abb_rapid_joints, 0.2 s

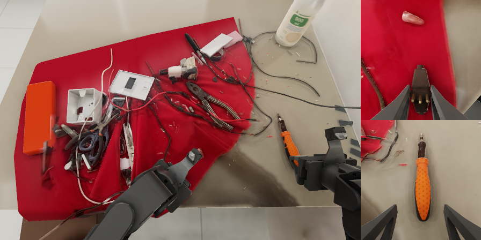R joints -13 1 9 -99 1 -6 75, 474 -163 70, 59 0 -80, 5 -100 4, 61. L joints 26 -33 -42 90 41 -15 -64, 438 160 20, 30 -31 -90, -75 -66 -2, 27. Camera 347 174 568, 43 -4 -90, -2 -100 4
T_ROB_R: MoveAbsJ [-13.0,1.4,8.9,-98.9,0.8,-5.7,75.5], vmax, fine, tool0;
T_ROB_R: g_MoveTo 60.8;
T_ROB_L: MoveAbsJ [26.4,-33.4,-42.0,90.4,40.6,-14.5,-64.5], vmax, fine, tool0;
T_ROB_L: g_MoveTo 26.6;

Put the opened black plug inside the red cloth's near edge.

T_ROB_R: MoveAbsJ [-13.7,1.5,8.6,-97.6,0.1,-5.2,76.2], vmax, fine, tool0;
T_ROB_R: g_MoveTo 61.7;
T_ROB_L: g_MoveTo 48.2;
